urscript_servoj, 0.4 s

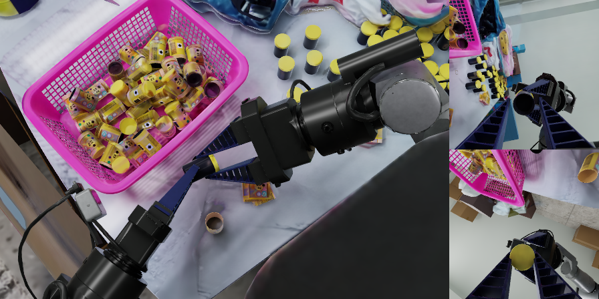R joints 2 -19 -4 -125 -72 74 5, 329 -69 217, 42 75 -51, -87 16 -47, 30. L joints -8 24 -23 -90 126 50 117, 333 -43 218, 33 -94 9, -17 3 98, 45. Camera 143 43 899, 26 -20 -94, -61 -79 0
servoj([0.0270, -0.3306, -0.0741, -2.1818, -1.2526, 1.2902, 0.0839]) # right
rq_move(180) # right
servoj([-0.1470, 0.4111, -0.4020, -1.5621, 2.1995, 0.8757, 2.0486]) # left
rq_move(145) # left

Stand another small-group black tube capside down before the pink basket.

servoj([0.0290, -0.3596, -0.0569, -2.1823, -1.2638, 1.2610, 0.0948]) # right
rq_move(208) # right
servoj([-0.1490, 0.4009, -0.4110, -1.5610, 2.1900, 0.8699, 2.0484]) # left
rq_move(208) # left
